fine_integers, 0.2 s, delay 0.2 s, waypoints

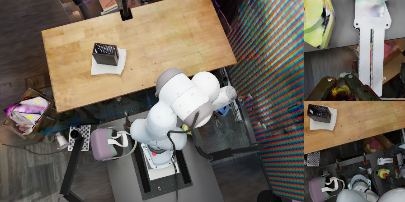R 115 -298 41, 5 23 -97, 99 -13 2, 59. Camera -120 58 1422, 25 -6 -97, -26 -97 0
11489,-29832,4128,-22468,-19666,-2908,5874

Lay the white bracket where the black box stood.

11084,-31616,3615,-22455,-19917,-2346,5809
